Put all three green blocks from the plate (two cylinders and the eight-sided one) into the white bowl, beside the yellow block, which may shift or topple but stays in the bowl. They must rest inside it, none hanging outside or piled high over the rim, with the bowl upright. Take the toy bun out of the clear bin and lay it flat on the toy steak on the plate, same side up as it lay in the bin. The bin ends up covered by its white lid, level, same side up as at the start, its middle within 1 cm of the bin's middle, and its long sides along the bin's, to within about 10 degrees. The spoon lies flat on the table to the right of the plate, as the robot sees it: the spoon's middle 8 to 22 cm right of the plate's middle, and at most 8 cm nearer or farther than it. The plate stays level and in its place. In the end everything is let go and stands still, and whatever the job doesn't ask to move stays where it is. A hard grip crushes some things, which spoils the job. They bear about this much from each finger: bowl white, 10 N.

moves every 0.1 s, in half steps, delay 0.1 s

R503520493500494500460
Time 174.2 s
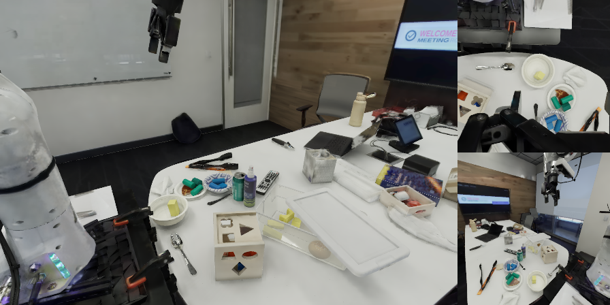C527 R452518413468595501450482585088e387454331

R506540489500488500460
R511568482500480498460
R519586477499472496460
R519584477499472496466
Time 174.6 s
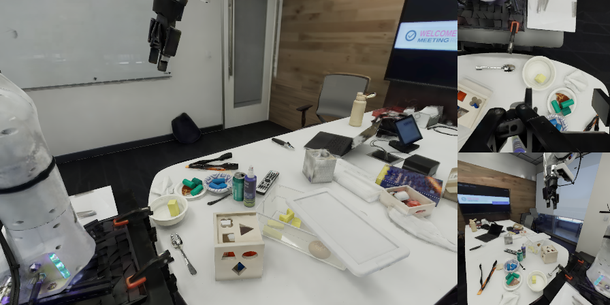C527 R452524411467594498446482582062e387454332

R518586475501468494475
R518588475501464494484
R518586475501464494494
R518588475501460494500
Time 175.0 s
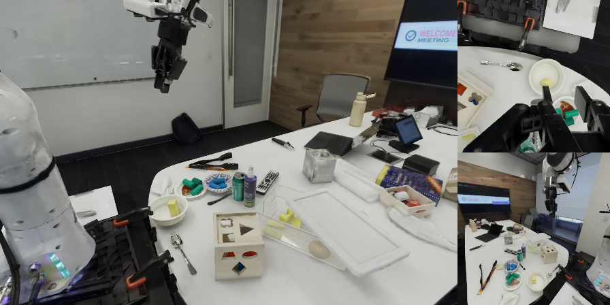C527 R454537407469595493433484573031e388453332

R520590475503456493500
R519578479503462495500
R519580477503460495500
R521584476503456493500
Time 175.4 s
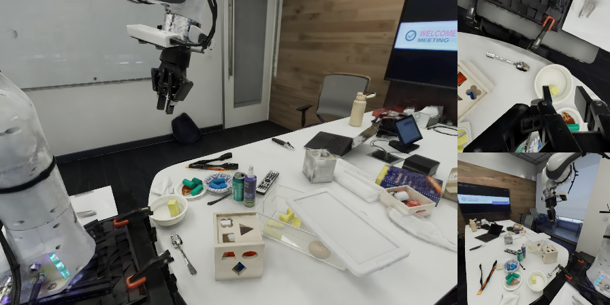C527 R456550403472595488420484559031e390453333

R517570481501462494500
R517574481501460496500
R519578481503456495500
R518566483503462495500
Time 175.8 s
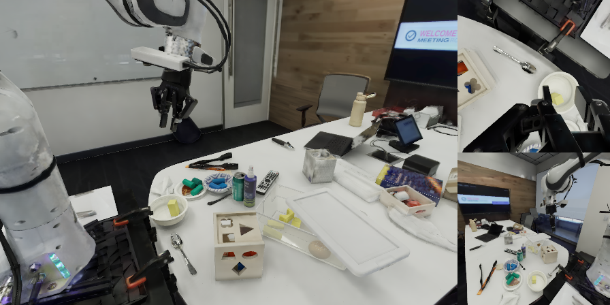C527 R458561400477596483410486542031e393452334

R517574481503460495500
R519578481503456495500
R518566483503464495500
R518572483503462495500
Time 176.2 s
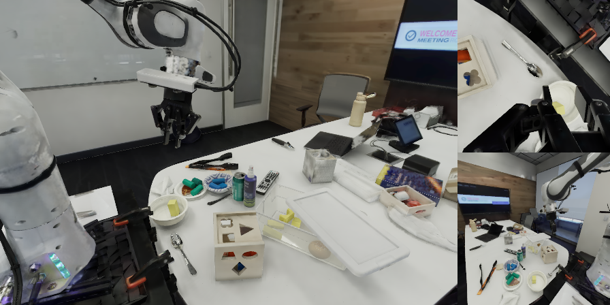C527 R459572397482596480404487524031e396452336

R518578483503456495500
R516566485503462495500
R514572486503462495500
R516578485503458495500
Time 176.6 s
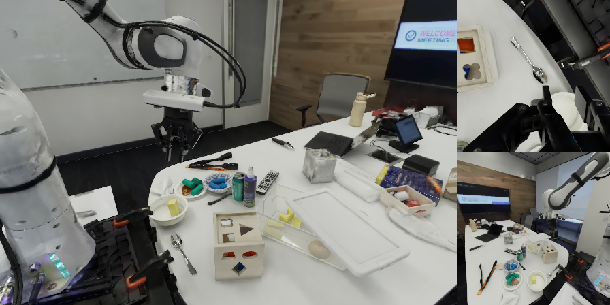C527 R461583394487597478401488505031e399451339

R514568488504464497500
R512576486504462497500
R514582488504458497500
R515574490504462497500
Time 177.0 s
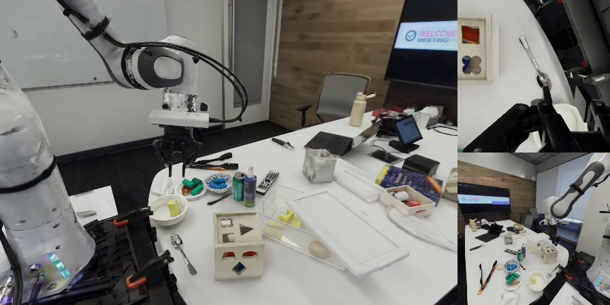C527 R463593391493597477401490487031e404451343

R512582488504462499500
R512586488504460499500
R514586488504462499500
R512592488504464499500
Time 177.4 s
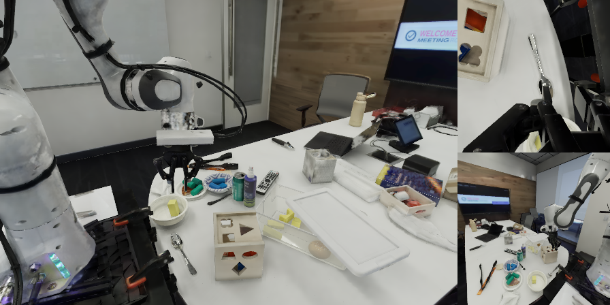C527 R464605389498597477406491468031e412452349

R512596488504464499500
R512602488504464499500
R509580493504476501500
R505582495504484501500
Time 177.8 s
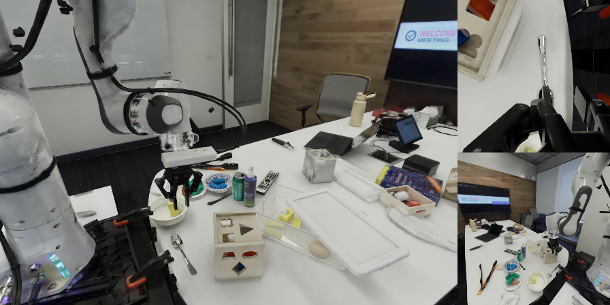C527 R465618387503598478413492451031e423455358

R510586500504488499500
R512596500504488499500
R511584502502490500500
R509582505
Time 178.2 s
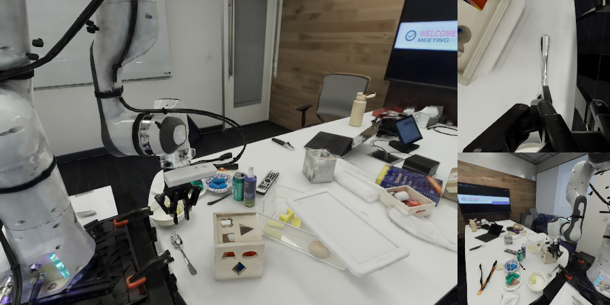C527 R464629385505598480418492444031e434461366

R509576509
R510570511
R509562509
R511552506
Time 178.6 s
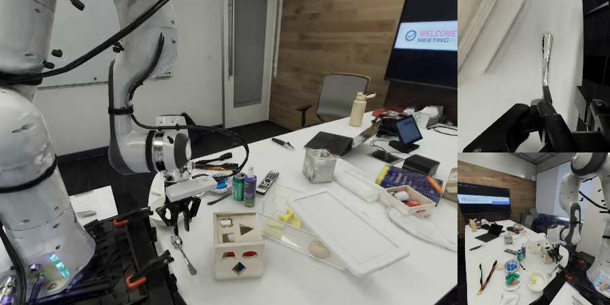C527 R464639384504598480419492442031e442469377

R511542506
R511534508
R509530509
R509526509
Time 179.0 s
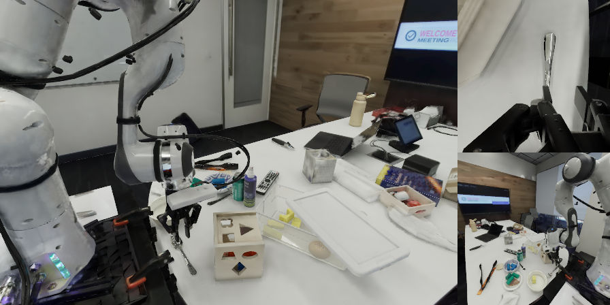C527 R464645384504598479419491442031e444475385

R507526507
R507524507
R507520507
R507514509
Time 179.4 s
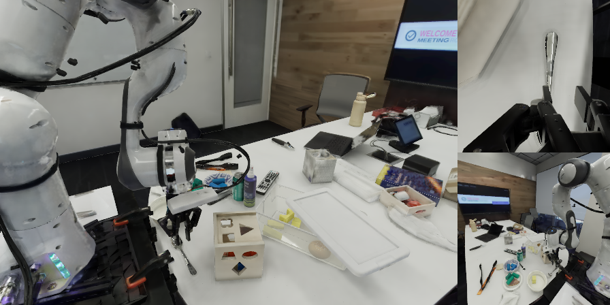C527 R464648384505598479419492442031e444479389

R507508509
R509504509
R509502509
R507500509
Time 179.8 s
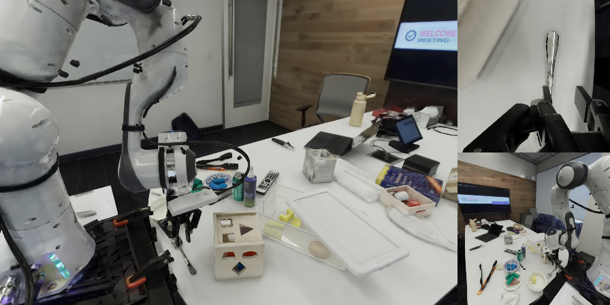C527 R464649384505598479419492442031e444480391

R505500505
R503500504
hold
hold
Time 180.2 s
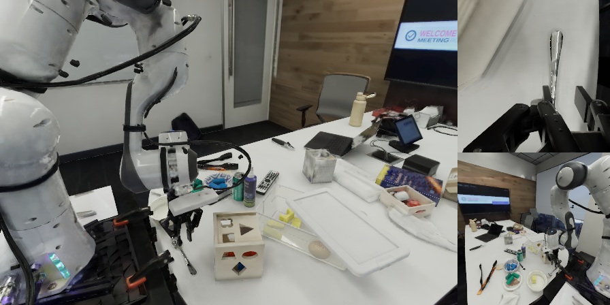C527 R465649385505598480419493442031e444481392

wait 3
R500506500
R498512502
R498514502
R498518502
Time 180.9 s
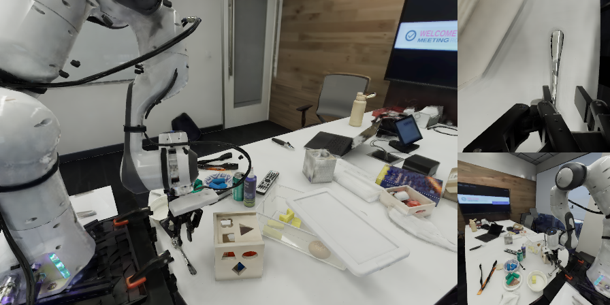C527 R465650385505598481419493442031e444482393

R498520502500502500500
R498520502
R498520502
R500522502
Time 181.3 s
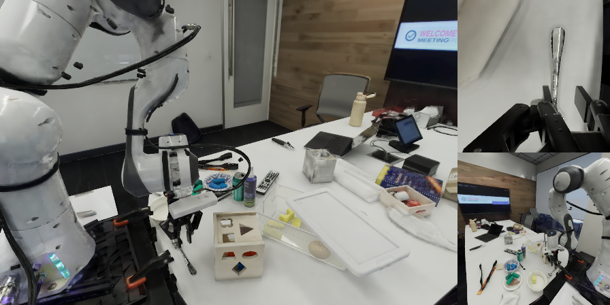C527 R464652385505598481419493442031e443485396

R500520502
R500520502
R500520502
R501518504
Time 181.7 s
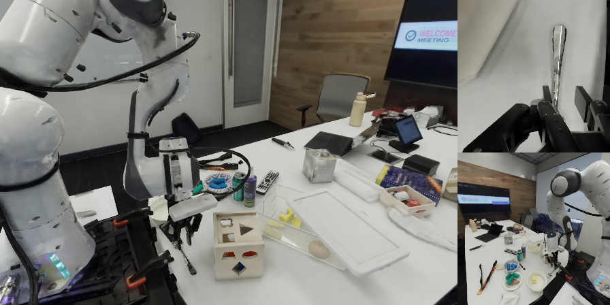C527 R464655385505598481419493442031e443488399

R501520504500504500500
R501522504
R501520504
R501522504
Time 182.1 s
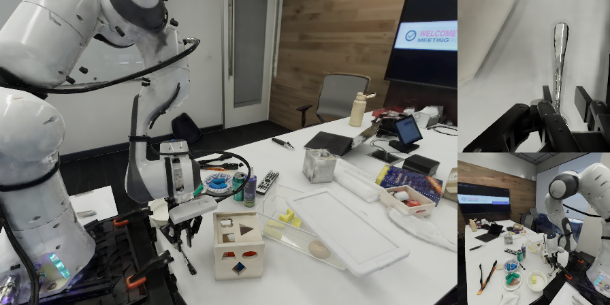C527 R464657386505598481419493443031e443491402

R501522504
R501520506
R501520504
R501522506
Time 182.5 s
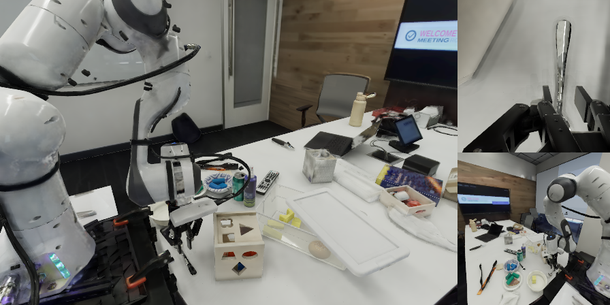C527 R464660386504598481418492443031e443494404

R501520504
R502518502
R502516500
R502514500
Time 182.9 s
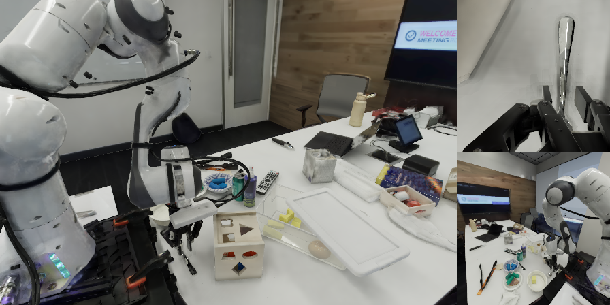C527 R464662386504598481418492443031e442497406

R502514500
R502514500
R504514499
R504516499
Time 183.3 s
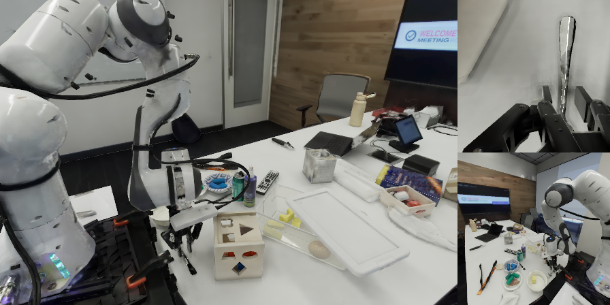C527 R464664386504598481418492443031e442499407

R504516499
R504516499
R502514500
R500500500500500500500
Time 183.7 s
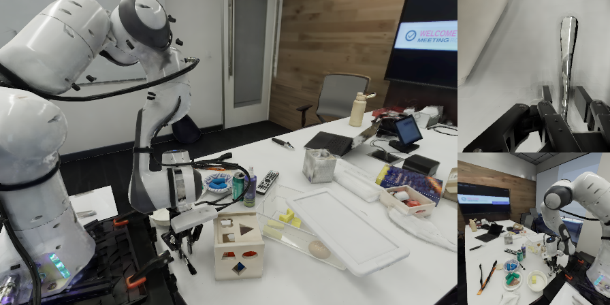C527 R464665386504598481418492443031e442501408

hold
hold
hold
R500500500500500500468
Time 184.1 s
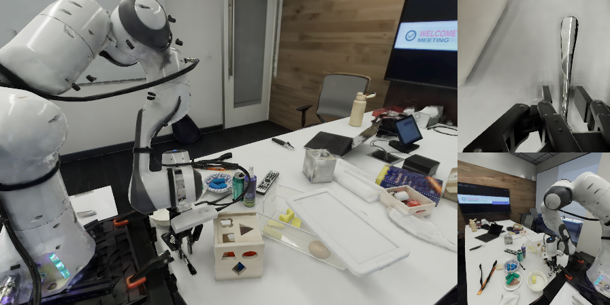C527 R464665386504598481418492443031e442501408

R500500500500500500468
R500500500500500500471
R498500498500500500481
R498500498500500500490
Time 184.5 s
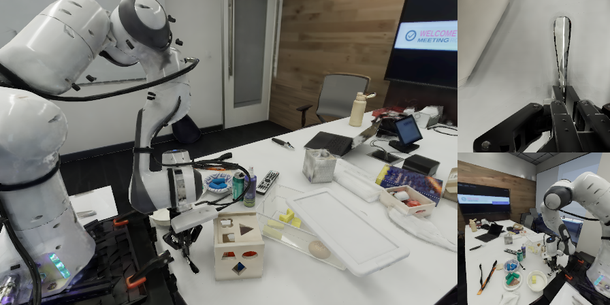C527 R464665386504598481418492443008e442501408

R498500498500500500493
R498500498500500500493
R498500498500500500493
hold
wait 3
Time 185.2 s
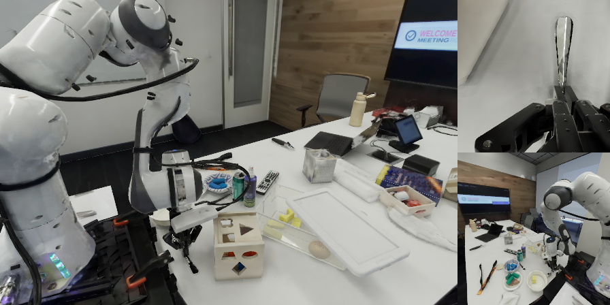C527 R464665386504598481418492443007e442501408

hold
hold
hold
hold
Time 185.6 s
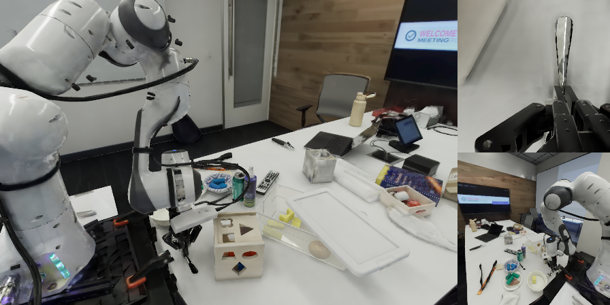C527 R464665386504598481418493443007e441501408

R502480500
R504460501
R509422505
R514388510
R519368529500512500493
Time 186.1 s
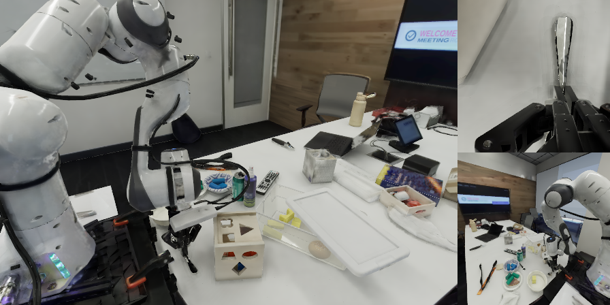C527 R463663385504598480418492443007e443497405

R527358542502524500493
R535372553502536498493
R535394553499542496493
R527426554497546496493
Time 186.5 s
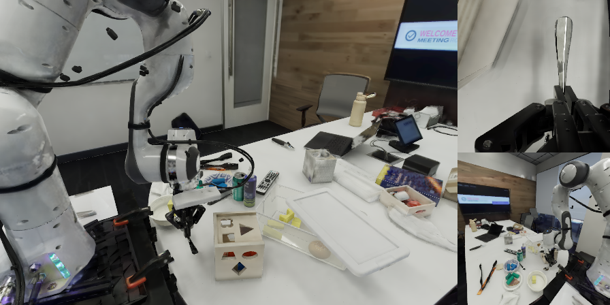C527 R466648393500598481411492455007e450479384

R519452558498548498493
R520470560496548499493
R528480560496550499493
R532484562496554499493
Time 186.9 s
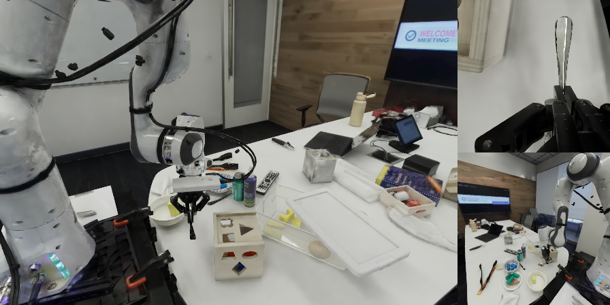C527 R467643402496598482403492477007e449474378

R532488564498554498493
R530492564498556498493
R529496566496556499493
R529498568496556501493
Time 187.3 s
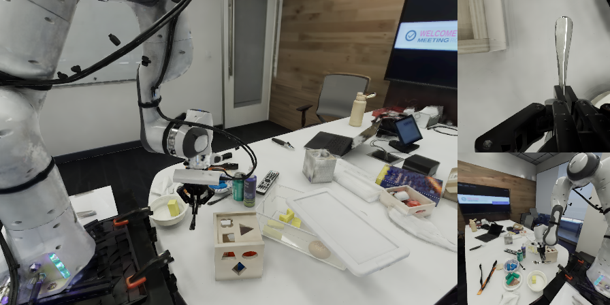C527 R470642411492598484400492503007e449474378

R529498570496556501493
R530504572496556501493
R530508574496556501493
R528520575496556501493
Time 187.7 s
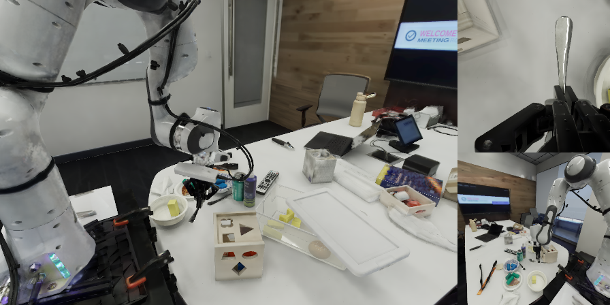C527 R472642421488598487405492530007e451478381

R526530577496556501493
R523552569496552503493
R520564562496544503493
R520560548496534501493
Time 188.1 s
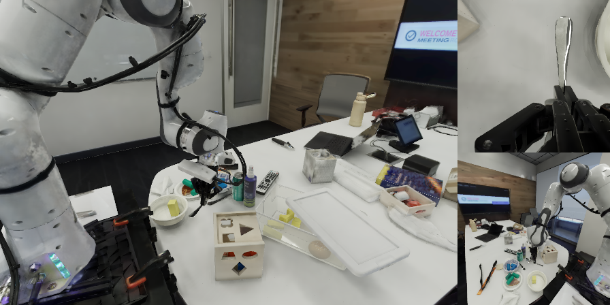C527 R474648430484598490416492554007e454484385

R520558535496522501493
R520548527498514498493
R522540523500510498493
R522532521499506496493
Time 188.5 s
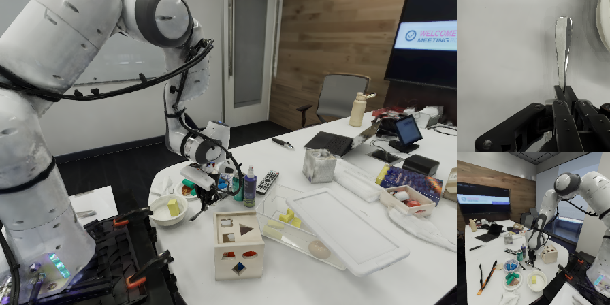C527 R474657433481598490422491562007e458492389

R522524521499506496493
R519514519499504496493
R519510519
R519510517
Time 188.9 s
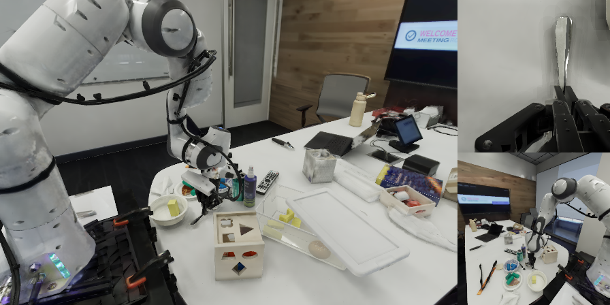C527 R474662433481598490422491562007e459497391

R519510517499504496493
R519512515499504496493
R519510515
R519504515501504496493
